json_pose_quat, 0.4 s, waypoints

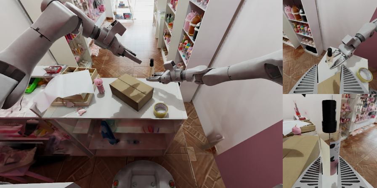R 704 -34 101, 49 75 -46, 83 -55 -1, 48. L 657 57 277, 31 -68 -67, -90 -43 0, 71. Base. Head 0 48. Camera 61 27 624, 67 0 -74, 1 -100 0
{"right": {"position": [0.704, -0.034, 0.101], "rotation": [0.252, -0.753, -0.401, -0.457], "gripper": 0.048}, "left": {"position": [0.657, 0.057, 0.277], "rotation": [0.220, 0.771, -0.488, 0.344], "gripper": 0.071}, "base": [0.000, 0.000, 0.000], "head": [0.000, 0.833]}

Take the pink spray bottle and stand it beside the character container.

{"right": {"position": [0.678, 0.019, 0.164], "rotation": [0.265, -0.735, -0.434, -0.449], "gripper": 0.037}, "left": {"gripper": 0.072}}
